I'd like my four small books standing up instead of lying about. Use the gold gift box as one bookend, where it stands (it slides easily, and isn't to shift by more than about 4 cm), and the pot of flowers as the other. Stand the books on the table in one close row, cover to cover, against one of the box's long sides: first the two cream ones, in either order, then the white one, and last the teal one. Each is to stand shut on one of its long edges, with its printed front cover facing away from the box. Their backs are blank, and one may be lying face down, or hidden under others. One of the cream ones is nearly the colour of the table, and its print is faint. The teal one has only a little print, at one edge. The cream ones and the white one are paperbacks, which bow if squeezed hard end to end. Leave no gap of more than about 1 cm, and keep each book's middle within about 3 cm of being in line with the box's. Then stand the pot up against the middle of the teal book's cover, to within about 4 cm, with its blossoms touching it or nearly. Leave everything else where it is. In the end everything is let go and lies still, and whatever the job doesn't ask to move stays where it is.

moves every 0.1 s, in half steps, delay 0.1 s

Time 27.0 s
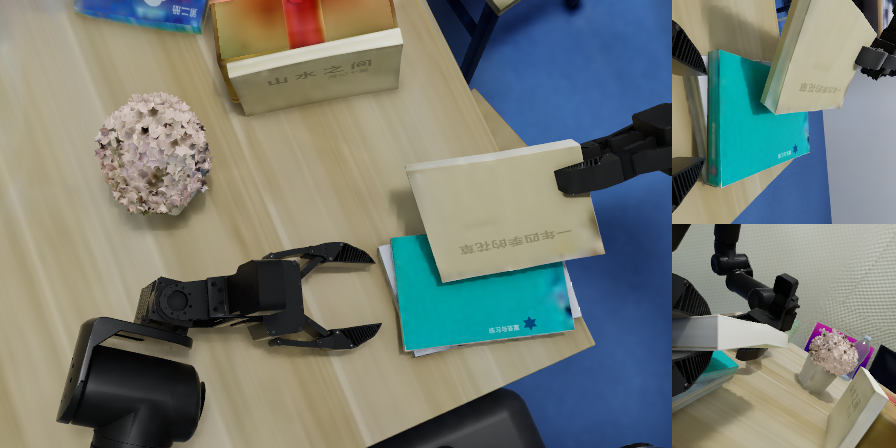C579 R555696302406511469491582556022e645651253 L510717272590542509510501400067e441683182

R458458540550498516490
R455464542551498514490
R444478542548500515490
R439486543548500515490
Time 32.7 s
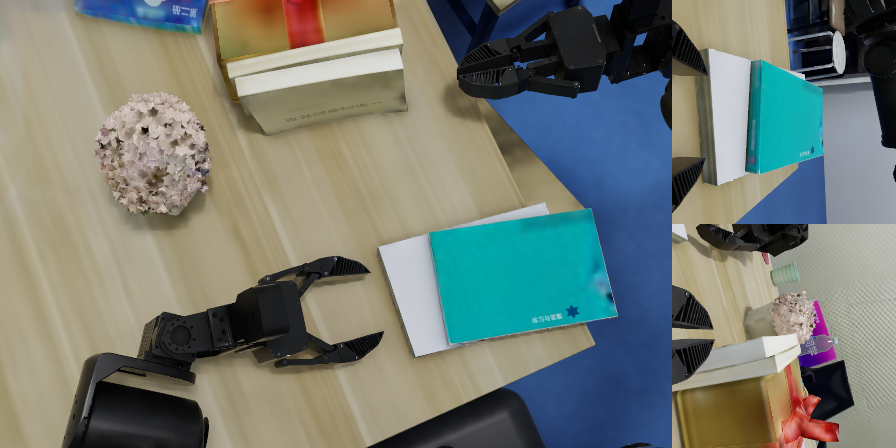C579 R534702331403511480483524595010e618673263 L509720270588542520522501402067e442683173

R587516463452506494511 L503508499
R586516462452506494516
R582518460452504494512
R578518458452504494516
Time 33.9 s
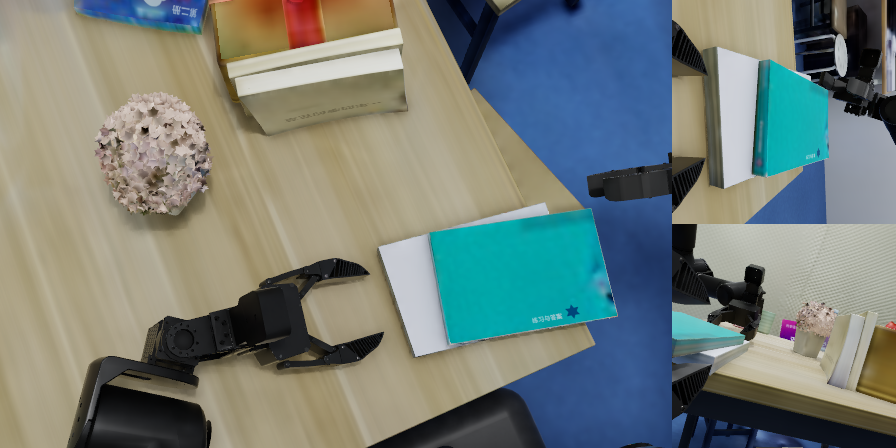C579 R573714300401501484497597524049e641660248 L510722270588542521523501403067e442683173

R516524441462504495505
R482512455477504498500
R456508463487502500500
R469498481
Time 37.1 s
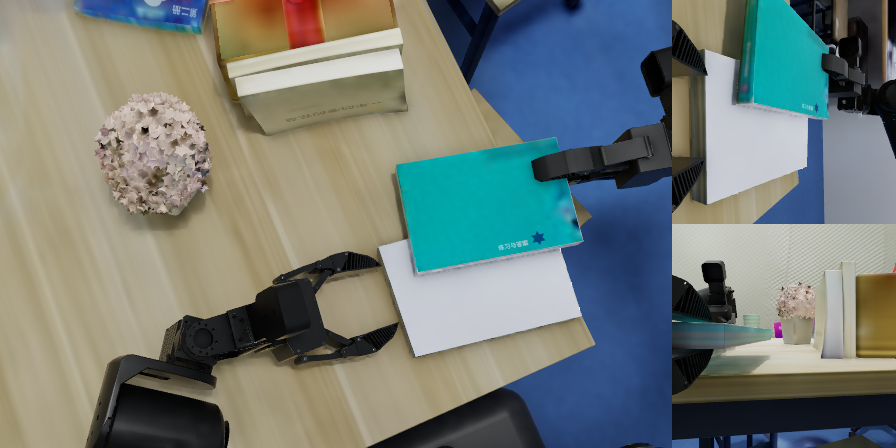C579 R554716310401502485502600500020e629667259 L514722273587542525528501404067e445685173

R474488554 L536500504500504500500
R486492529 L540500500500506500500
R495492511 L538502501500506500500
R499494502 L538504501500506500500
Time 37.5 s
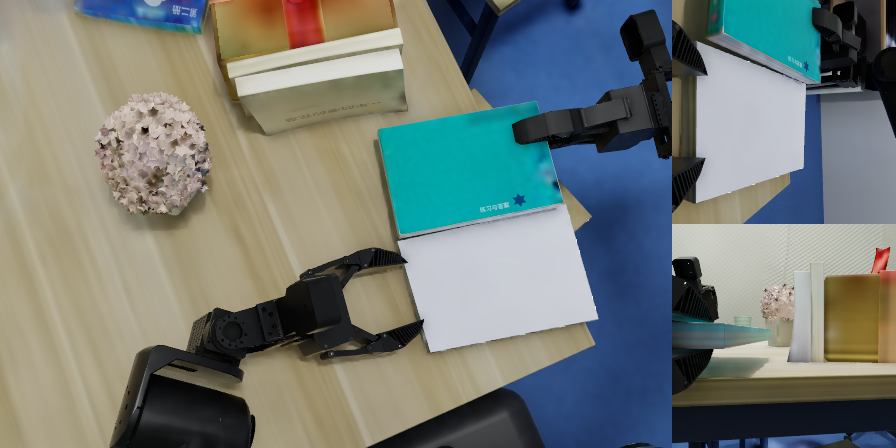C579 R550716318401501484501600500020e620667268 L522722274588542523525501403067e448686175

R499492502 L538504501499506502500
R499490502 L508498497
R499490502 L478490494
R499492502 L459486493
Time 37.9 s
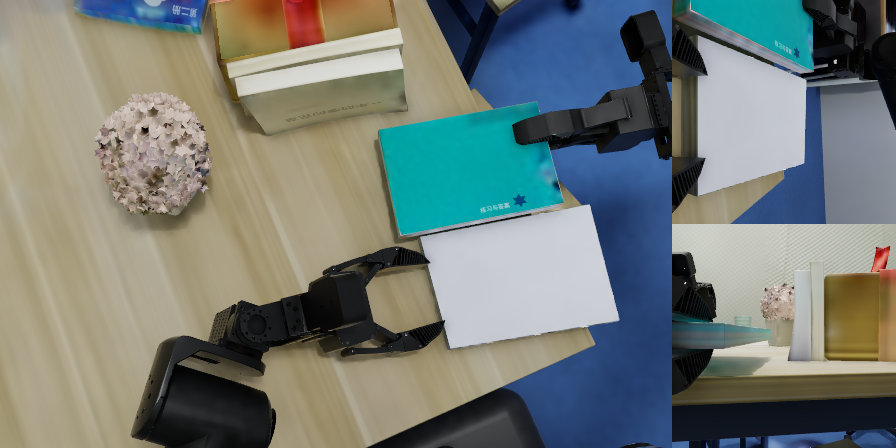C579 R550716318401501484500600500020e620667269 L526721273588542521522501402067e450687177

R499494502 L460486491
L476492495
L492498498
hold
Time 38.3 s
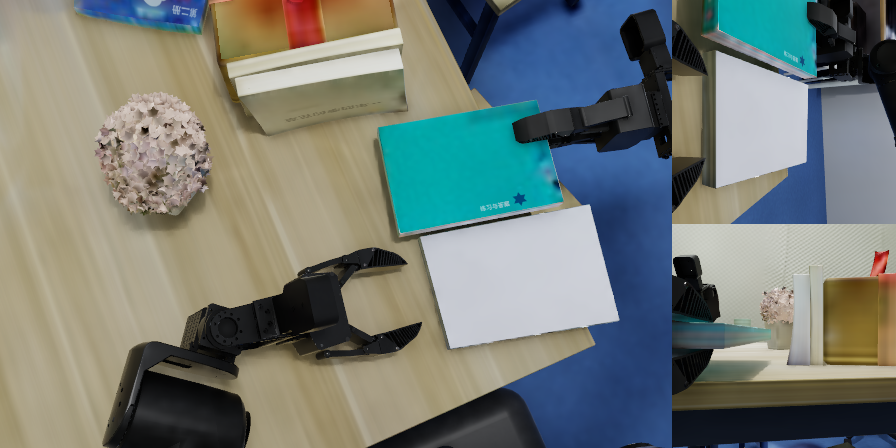C579 R550715318401500484500600500020e620667269 L520719273588543521522502403067e446686176

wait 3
R497522501
R494542504
R492548498
R494538499
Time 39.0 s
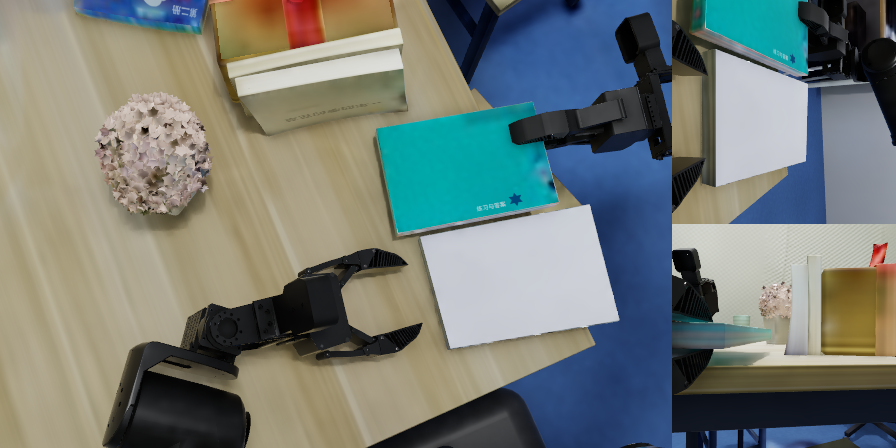C579 R549719319401499484499600500020e617668270 L520719272588543521522501403067e446686176

R498522499
R498510499
hold
R499502497
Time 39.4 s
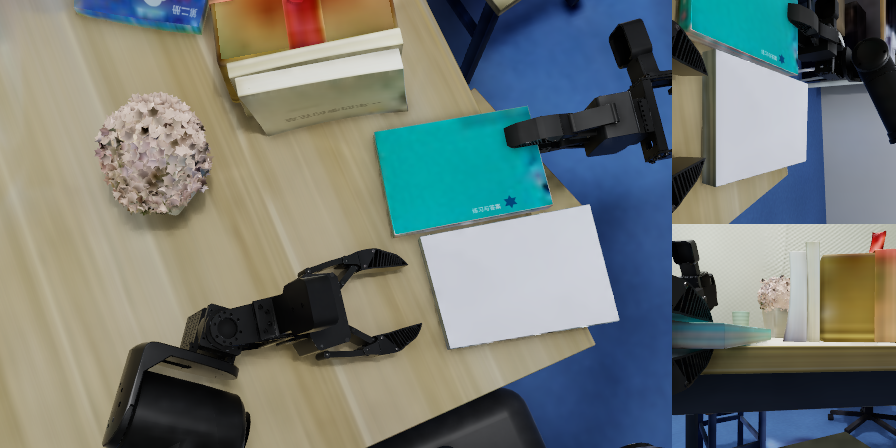C579 R549723320401500485500600500020e614668272 L520719272588543521522501403067e446686176

R497502496
R497502496
R499504497
hold
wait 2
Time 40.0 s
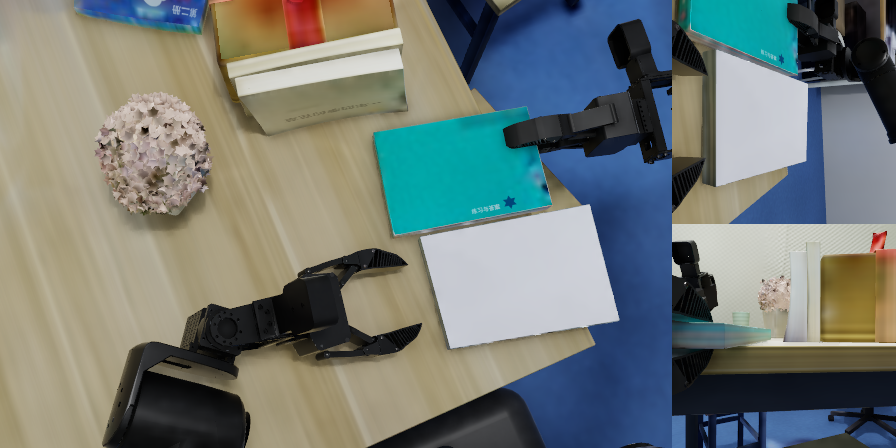C579 R549723319401499484499600500020e614668272 L520719272588543521522501403067e446685175

hold
R501502498501498498515 L482496496501496498500
R501502498501498498515 L463492493501490498500
R517500502500500500515 L436484491502482496507
R532498507500500500508 L419478487503478495507
R559502511499500497507 L410482487504476497511
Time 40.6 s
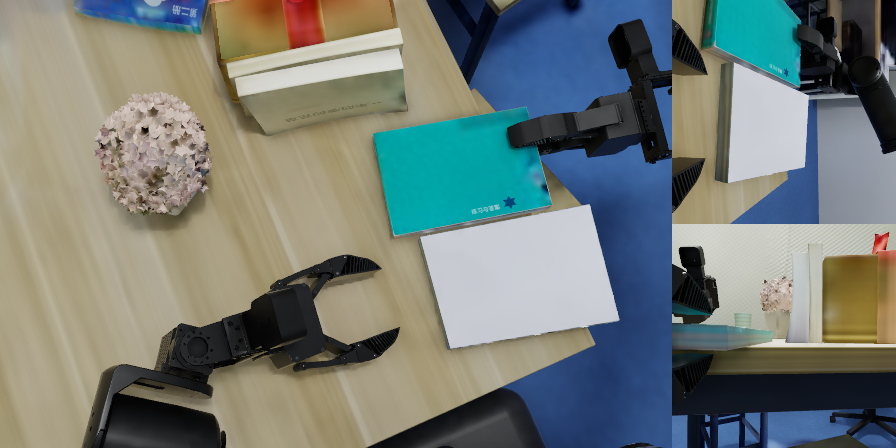C579 R550723319401499484499600500033e614668272 L511717271587540529531501405069e444683169

R575502515501500498505 L413482491504476497508
R570502503526504488505 L411484499503476495508
R554500489550506480500 L410488507503476495505
R551488474564506478500 L407494517502476496506
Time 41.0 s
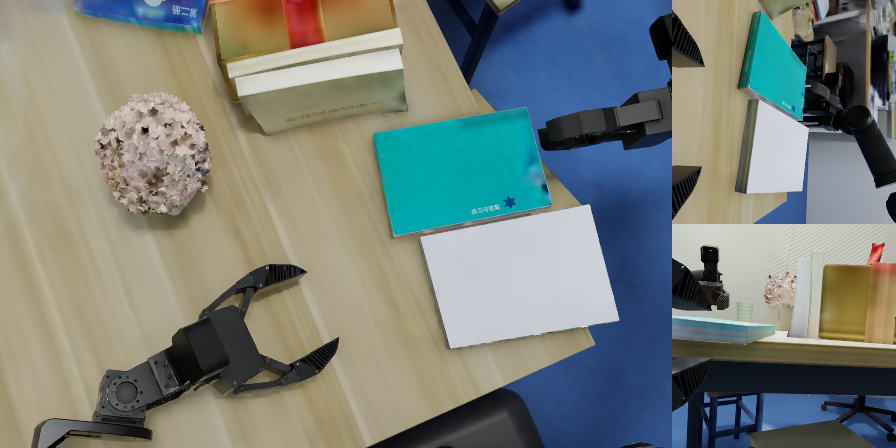C579 R563724321401507486505599513039e621665269 L493713270582536544546502411079e441678158

R538488467570506479500 L408498524504476497500
R538488463571506477500e601442394 L408498529504476497505
R538488463572506475500e584434401 L410498529502476496500
R537490460570504474500 L409498531502476496505
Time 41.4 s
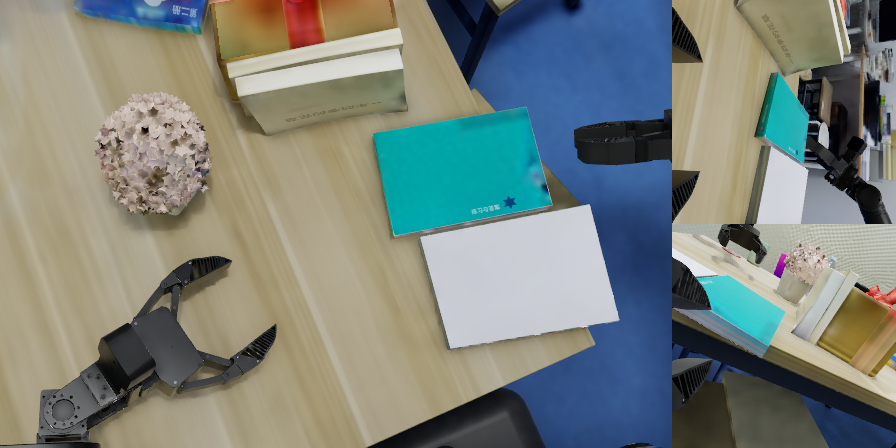C579 R571722317404527501522577560040e643657247 L475712275575533557560502420084e440677155

R535492459570504474500 L409498531504476495500e514512507
R534492463571504477500 L408496533504474495505e514514512
R533492460571504482500 L408494533503474495500
R528494460572500484500 L410494534504476497505
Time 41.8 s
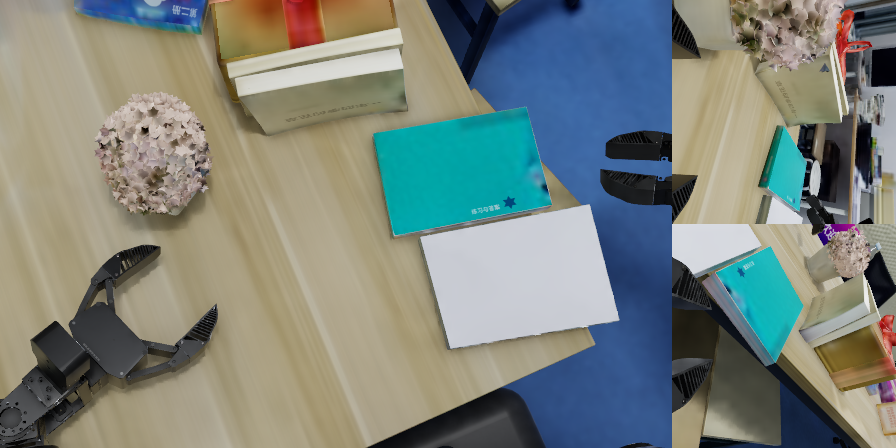C579 R578720311410537522534530589040e650651228 L457712280565530570573501431089e442678157

R525498459571498486500 L414496536504478497500
R523502458571494488500e453556428 L437500543504482497500
R520506454571490490500e441570449 L457502548504486497500
R517506457572486493506 L481508553502490496500
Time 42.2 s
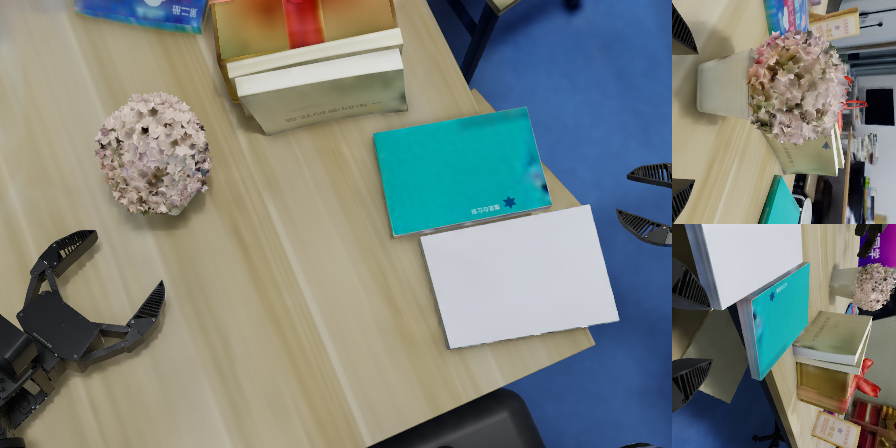C579 R582719301412530536530476592040e644659212 L442712287555527579582500442093e442680161

R515508456572484493506 L490510557501492498500
R513510455572482493507 L498506537
R518510455572482493505 L499500515
R513504486543492499500
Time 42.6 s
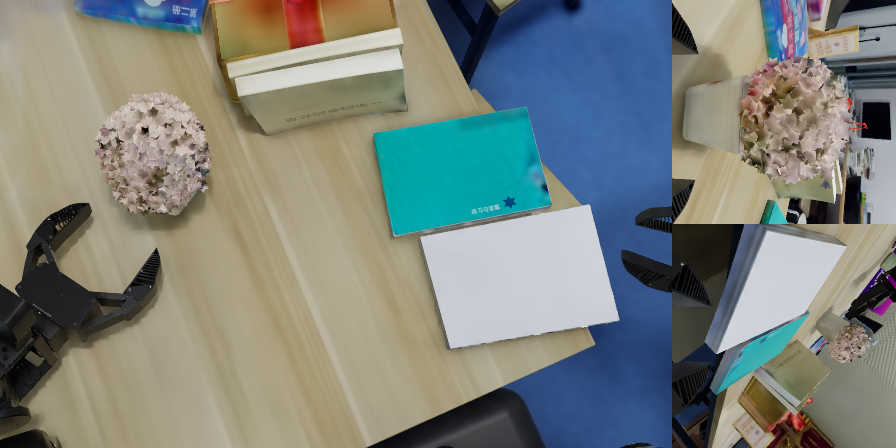C579 R583721289408516535515432571046e633672214 L440714295552526581584499446093e442682168

R516500463555482496500e540470537
R516504441574476494500e536466504
R521504426595470493506e545452482
R529502409614462489506e548442466
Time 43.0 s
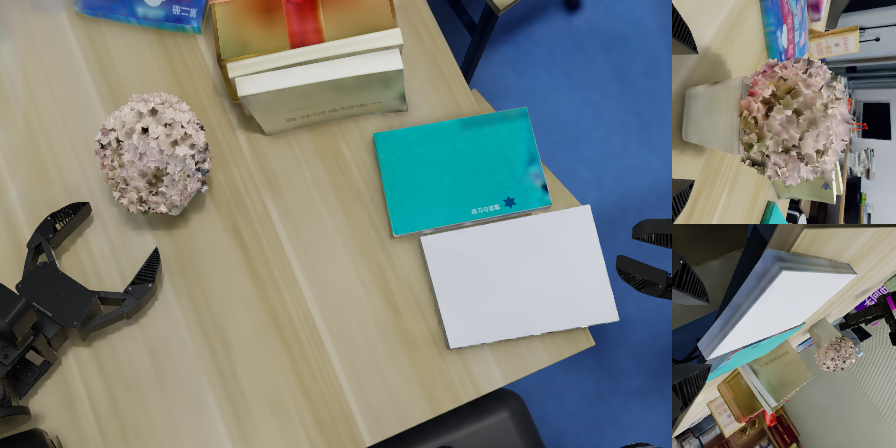C579 R582723287407510534511417555049e635671219 L440714295552526581584500446093e442682168

R515492405614458489506e539450461
R491478400610450494500e529458459
R456466416582454500500e513478469
R429468445547466505500e497498479
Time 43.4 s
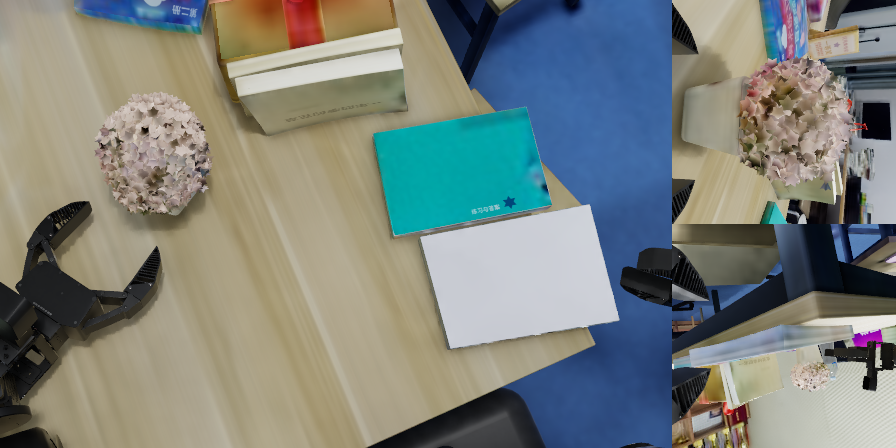C579 R583726279404504526499401513055e639666215 L440714296552526581584500446093e442682168

R452486485512488503500
R486496502
hold
hold
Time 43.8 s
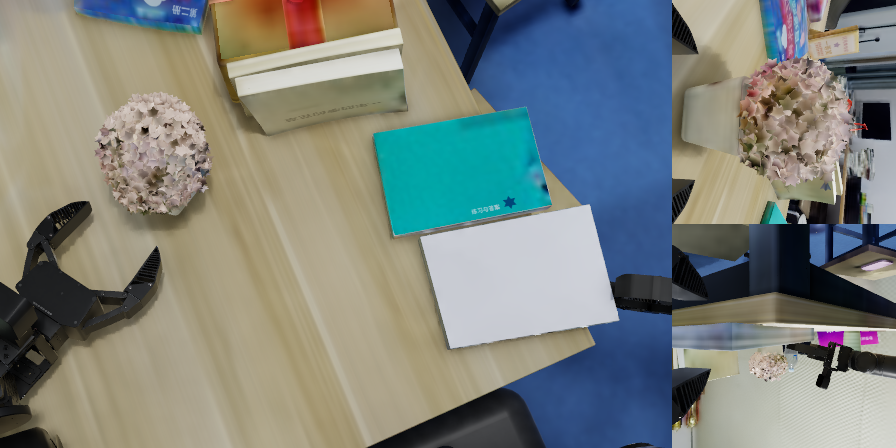C579 R576723275401500517500400501055e639666213 L440714296552526581584500446093e442682168

hold
R485498504502500501490
R471498508502500501490
R463498508502500501481
R463498508502498501486
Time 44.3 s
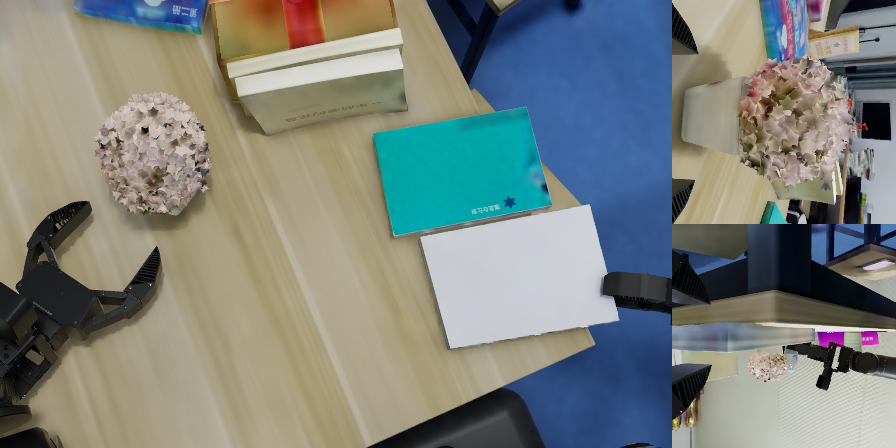C579 R572723276401500517500400500047e638667213 L440714296552526581584500446093e442682168

R478496505500500500460
R492496503500500500462
R500500500500500500472
R501500498500500500482
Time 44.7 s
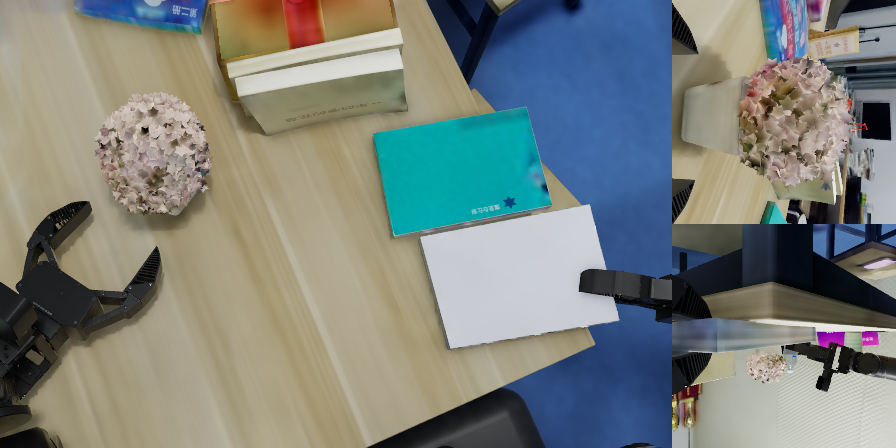C579 R569723276401500517500400500019e636668212 L440714296552526581584500446093e442682168

R501500498500500500482
R502500501500500500482
R502500501
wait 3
R500480500497500501490
R501458498492500503490
R498428504480504504490
R496414507471506504490
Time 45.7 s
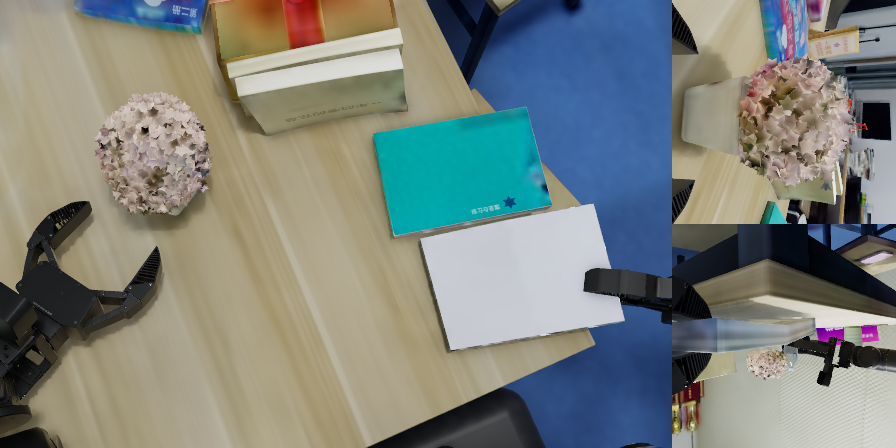C579 R569718276401501517500400506019e637667211 L440714296552526581584500446093e442682168

R490422520458510504490
R486442529445514502490e546448511
R484446532437516502490e574414523
R481452526424514501490e582390529
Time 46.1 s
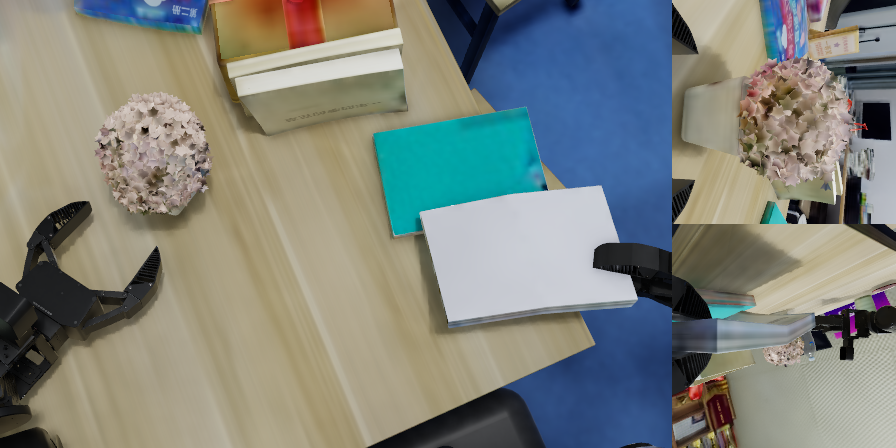C579 R567704281403505524503405532019e641662210 L440714296552526581584500446093e442682168

R475454523417514502490e574384532
R473454523414514503490e564384533
R461460525420508501490e550398549
R452464530428502498490e535418561
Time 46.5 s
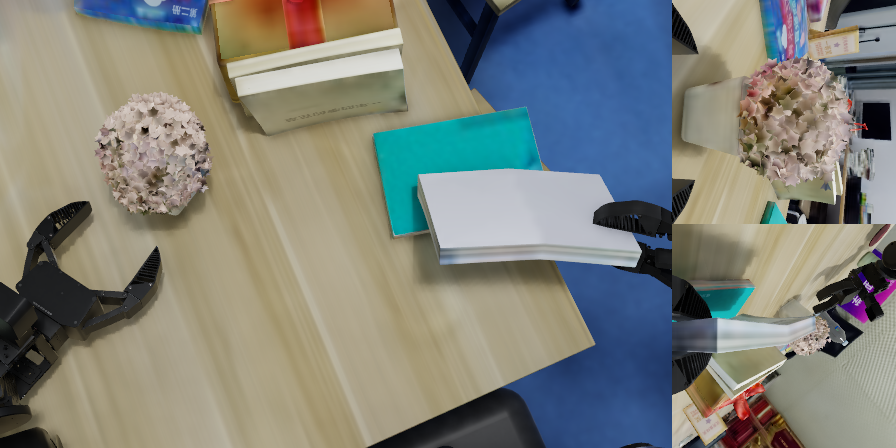C579 R564695289406517529510432573019e653644217 L440714296552526581584500446093e442682168

R438472545441494498490
R429480559450490498490
R421484570453486497490
R418486576455484496490
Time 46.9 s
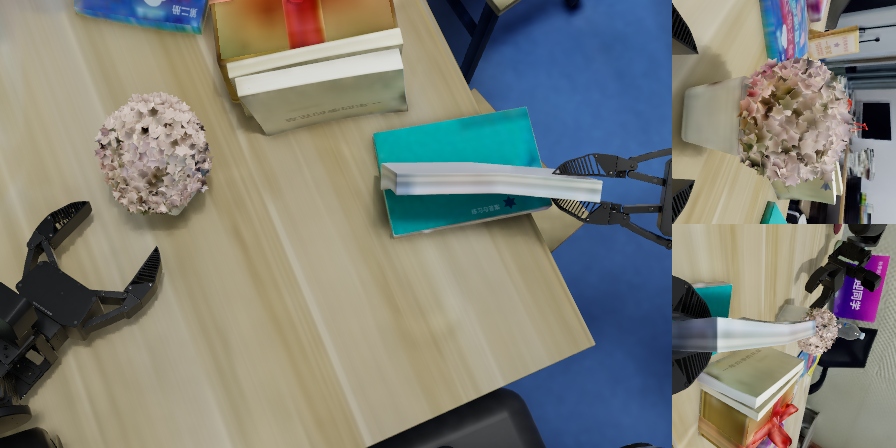C579 R552692300406530516507470595019e656631238 L440714296552526581584500446093e442682168

R423496567467480495490
R450504542485486495490
R448514548483484494490
R428520561480478495490e375470633
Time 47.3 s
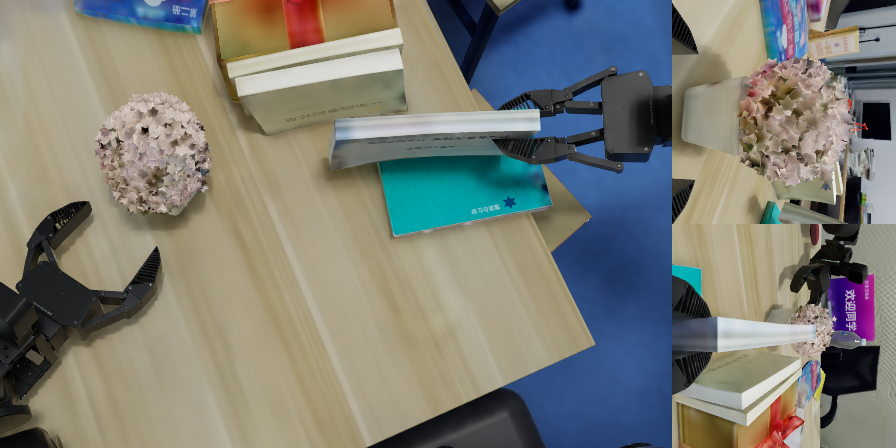C579 R538691313406534499496492600019e643618272 L440714296552526581584500446093e442682168

R408516571491470496490
R437528560495482497490
R462534559498492499490
R480540537
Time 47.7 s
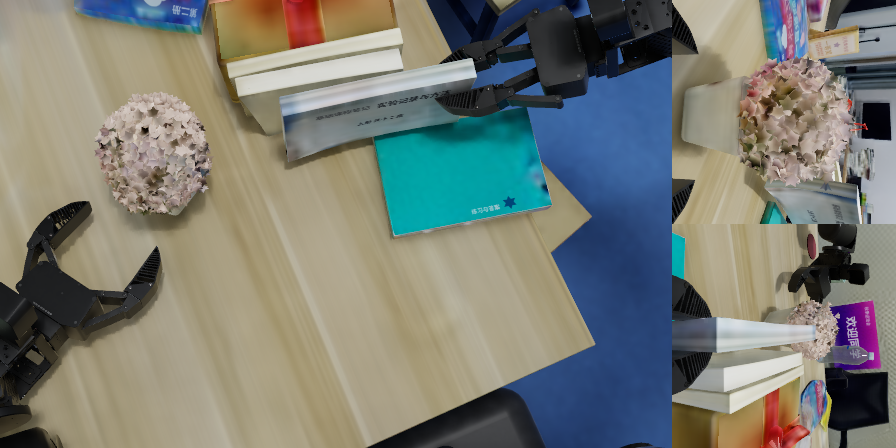C579 R524695326408536482481500598019e620617292 L440714296552526581584500446093e442682168

R480540519
R488534505
R493526505
R496510505
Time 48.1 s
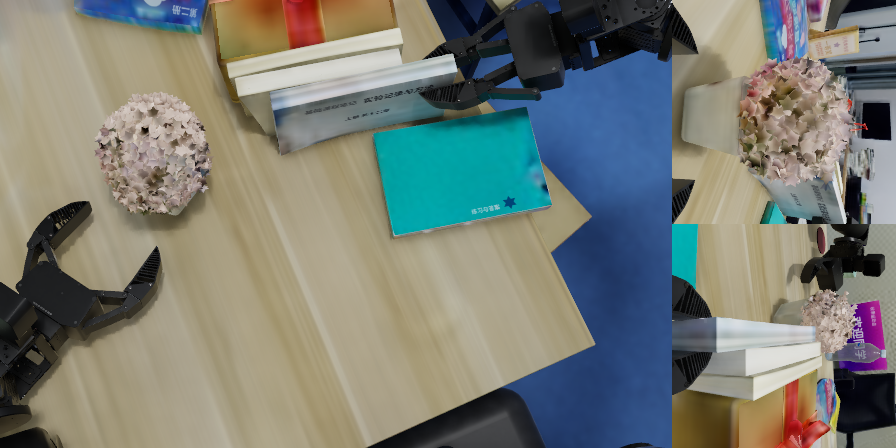C579 R521703329409537482480500598019e613624295 L440714296552526581584500446093e442682168

R498504499
hold
hold
R500500500498500499514
R500498500498500499511
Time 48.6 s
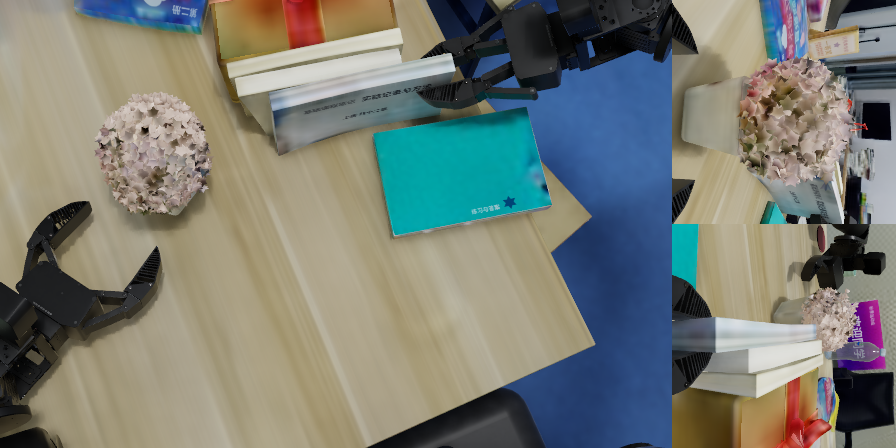C579 R521704330409536482480500598020e612625296 L440714296552526581584500446093e442682168

R522496504500500500509
R547498509
R562502515
R561504512
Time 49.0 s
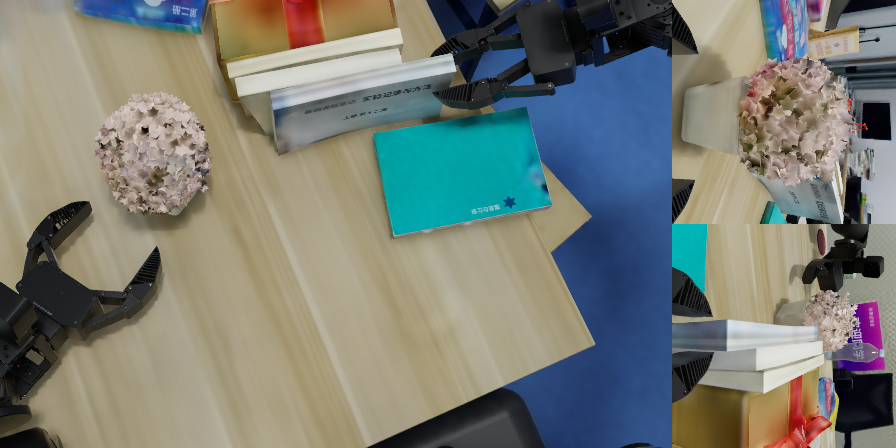C579 R526703331409536481480499598029e615625295 L440714296552526581584500446093e442682168

R536502509498502499488
R513502504498502499488
R503502499500500500490
hold
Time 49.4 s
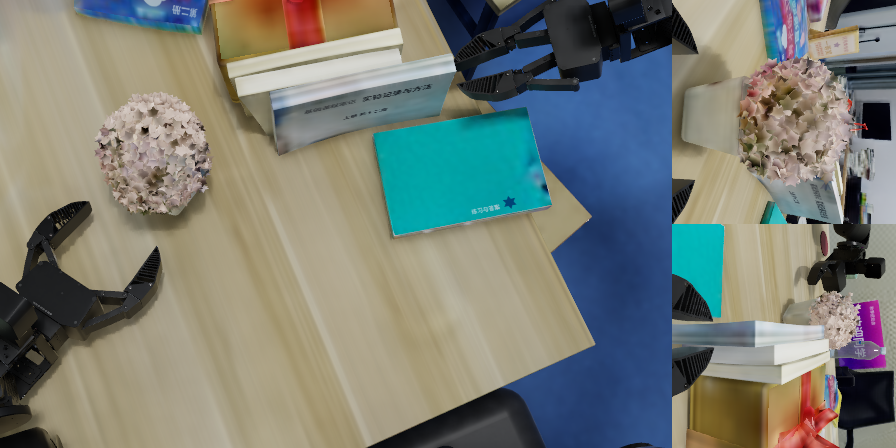C579 R532703332409536482481500598020e617626293 L440714296552526581584500446093e442682168

hold
hold
hold
hold
R502500501500500500490
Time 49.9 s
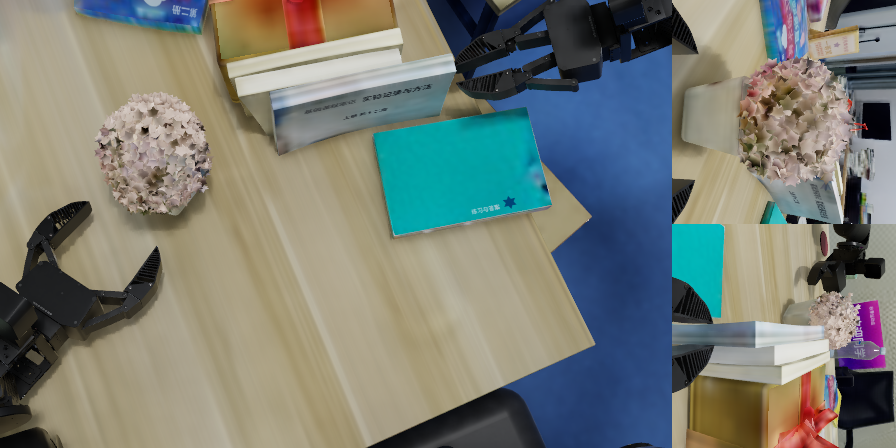C579 R532703332409536482481500598017e617626293 L440714296552526581584500446093e442682168

R500500500500500500490
R500500500500500500493
hold
hold
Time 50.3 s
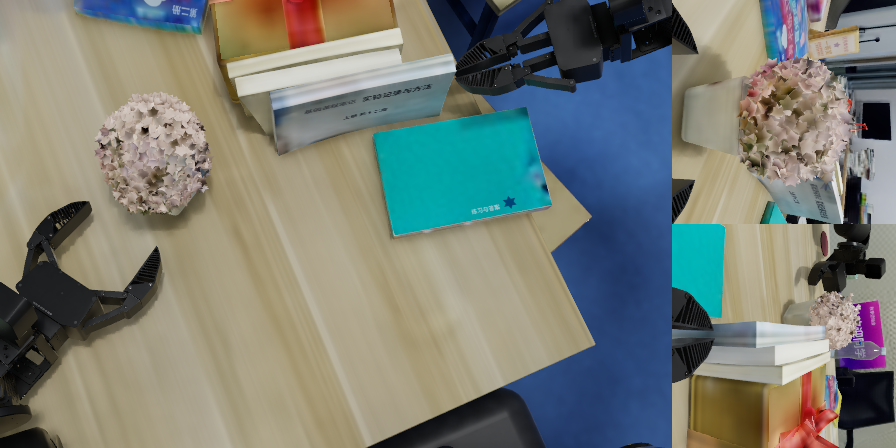C579 R532703332409536482480500598005e617626293 L440714296552526581584500446093e442682168

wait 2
R474500494
R450500489
R435498484
R432496484
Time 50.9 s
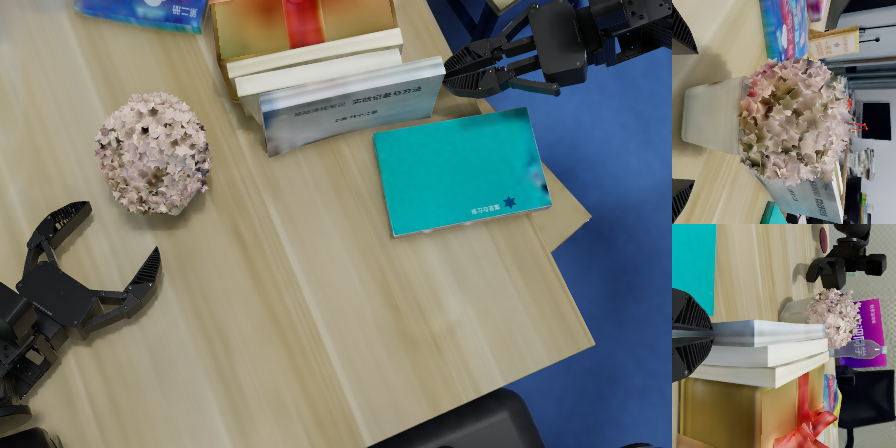C579 R526704331409536483481500598005e615626294 L440714296552526581584500446093e442682168

R458496491
R482496496
R497498501
R497498501
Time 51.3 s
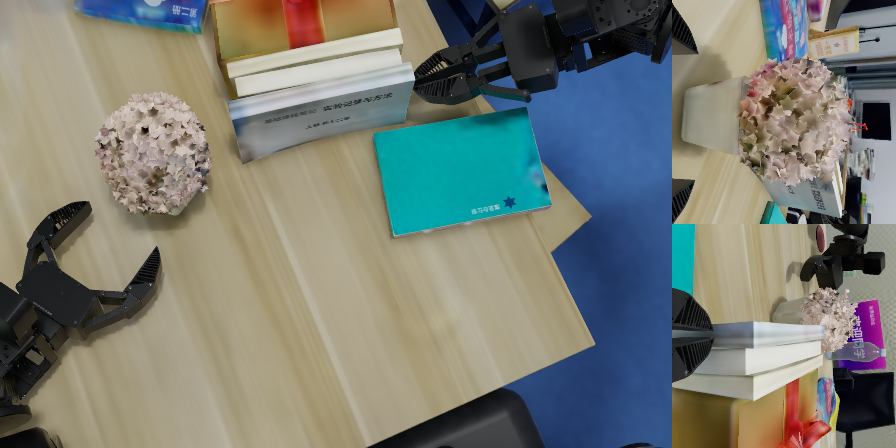C579 R520704329409536482480500598005e612625296 L440714296552526581584500446093e442682168

hold
R497498501
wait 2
R515492501494500499500
R532486502487502500500
R561484508473508500500
R581488504462510501500
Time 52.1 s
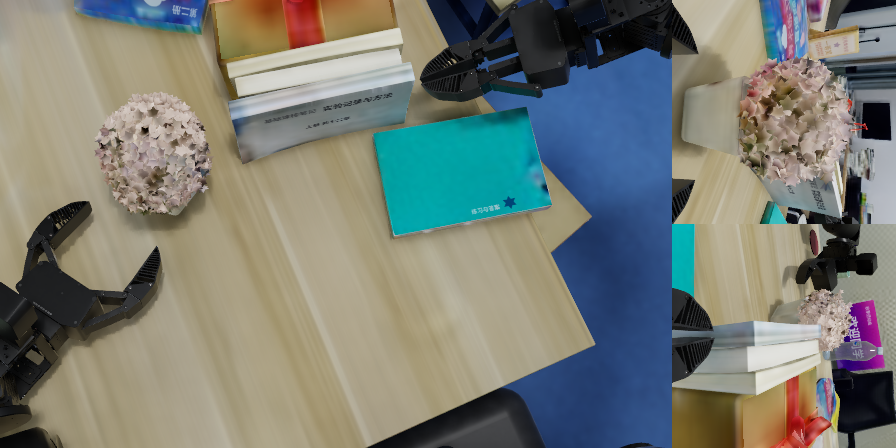C579 R524701330408535480481507598004e615624295 L440714296552526581584500446093e442682168

R585502504451512500512
R580516499445512500512
R580522499445512500518
R581522502445514500513
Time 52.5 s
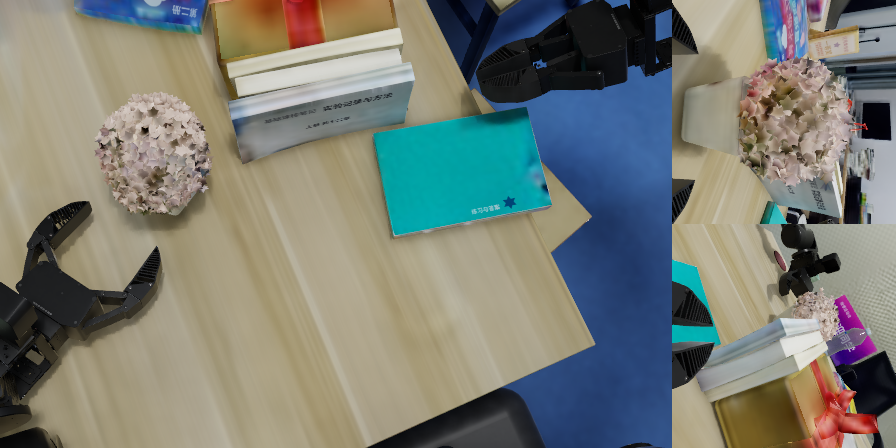C579 R540702329407526475488542590014e621625291 L440714296552526581584500446093e442682168

R580522501445514500518
R578524500445514500513
R568530498445514500516
R558538491445514500511
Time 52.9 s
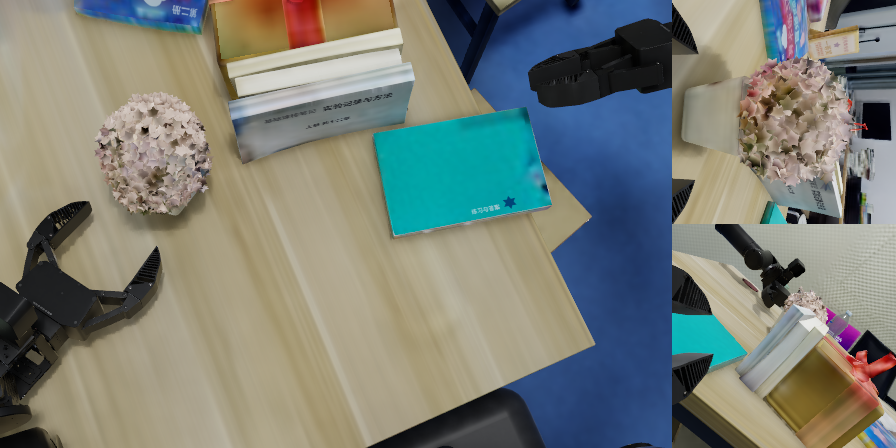C579 R555706329404515476495575566033e622630290 L440714296552526581584500446093e442682168

R542548483443512499512
R533556478443512499508
R521560475443512499510e469572491
R519562471443512499508
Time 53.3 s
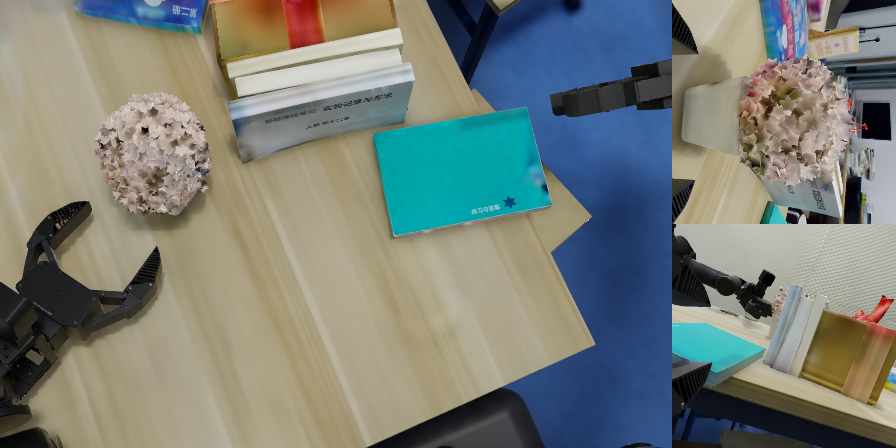C579 R563714326402505481499596530046e616639290 L440714296552526581584500446093e442682168

R500546478455510500508
R483538480467506499505
R461518488485504499500
R445508489
